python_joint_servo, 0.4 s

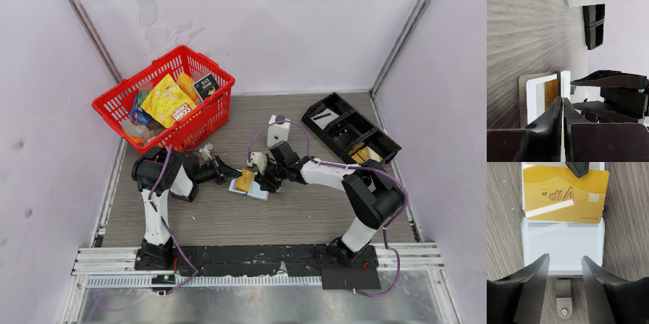R joints 37 96 50 -8 -23 -30, 268 -40 34, 19 64 -75, 96 -28 1, 40. L joints -17 121 31 73 46 -68, 313 58 35, 43 -88 -21, -5 -25 97, 0. Camera -171 10 952, 50 2 -86, -1 -100 -3
right.servo_j([0.643, 1.683, 0.871, -0.145, -0.402, -0.518])
right.gripper.move(0.040)
left.servo_j([-0.294, 2.116, 0.537, 1.269, 0.797, -1.182])
left.gripper.move(0.000)

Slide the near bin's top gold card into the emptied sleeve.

right.servo_j([0.646, 1.688, 0.874, -0.165, -0.385, -0.517])
left.servo_j([-0.305, 2.123, 0.544, 1.277, 0.798, -1.183])
